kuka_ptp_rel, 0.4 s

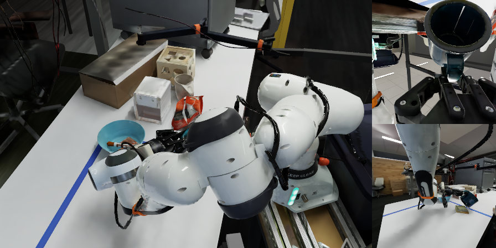R joints 53 74 -56 -117 3 92 129, 201 277 159, 50 -86 -6, 86 50 1, 24. Camera -671 390 987, 74 -9 -66, -12 -99 0

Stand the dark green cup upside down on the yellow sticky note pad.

PTP_REL {A1 -0.69, A2 0.22, A3 0.28, A4 2.45, A5 0.90, A6 -0.98, A7 0.41}
GRIP(0.0)
